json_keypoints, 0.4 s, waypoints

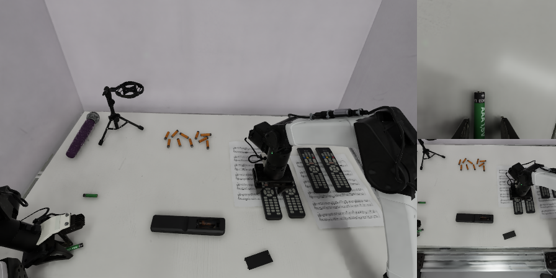R 336 -184 24, 4 0 -100, -4 100 -1, 62. L 139 364 15, 17 -49 -85, -93 -37 3, 32. Camera -176 7 670, 76 0 -65, 1 -100 2
{"right": {"points": [330.8, -183.5, 143.7, 337.1, -224.9, 24.0, 334.0, -143.1, 23.6]}, "left": {"points": [118.7, 423.0, 117.1, 114.8, 354.3, 15.3, 163.5, 373.7, 13.9]}}

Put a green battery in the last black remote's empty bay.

{"right": {"points": [332.3, -182.6, 186.5, 342.3, -222.2, 66.4, 339.2, -140.1, 67.2]}, "left": {"points": [123.3, 426.7, 116.6, 121.7, 361.3, 12.8, 169.7, 380.4, 12.8]}}
